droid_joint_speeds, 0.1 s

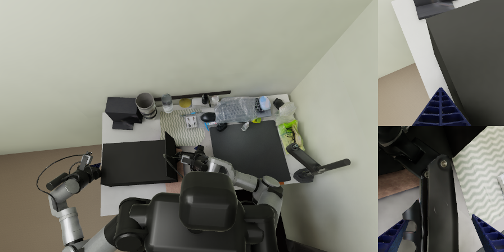R joints -36 -29 60 -113 -19 72 -96, 326 21 57, 37 38 -85, 93 -19 32, 95. L joints 33 45 38 -100 88 59 139, 242 525 129, 62 -15 -77, -23 -97 0, 0. Camera 50 22 1359, 34 2 -94, 6 -100 0

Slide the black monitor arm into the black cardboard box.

[0.00, 0.00, 0.01, -0.01, 0.01, 0.02, 0.00, 0.03, 0.00, 0.00, 0.00, 0.00, 0.00, 0.00, 0.00, 1.00]
